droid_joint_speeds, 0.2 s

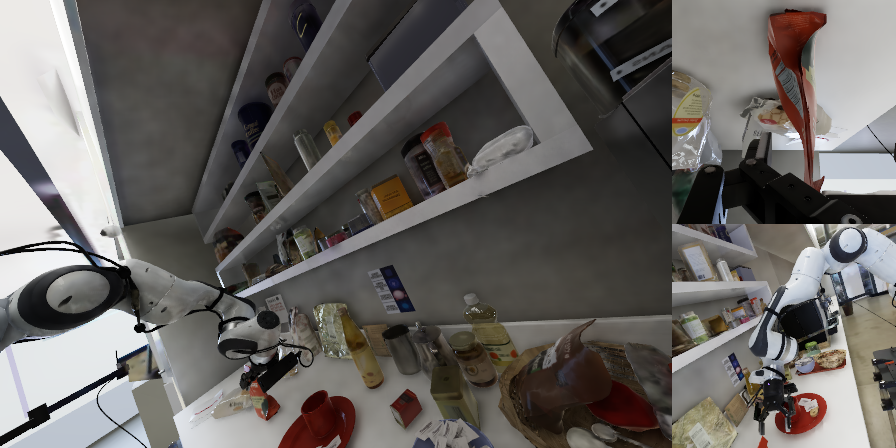R joints 17 35 11 -106 69 135 -124, 548 426 164, -9 77 -63, -99 -10 2, 88. Camera 356 -545 483, 67 73 10, 69 -58 -43

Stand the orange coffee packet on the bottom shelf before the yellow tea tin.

[0.10, 0.24, 0.07, 0.17, 0.11, 0.16, -0.03, 0.01]
